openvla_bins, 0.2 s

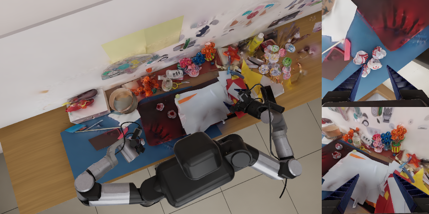R 421 -67 1350, -59 -45 67, 67 -74 10, 103. L -156 239 1389, 8 5 100, 93 36 -10, 72. Camera 1488, 0 -17 -99

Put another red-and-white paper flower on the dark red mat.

128 128 128 128 128 128 255 122 139 128 119 123 127 179
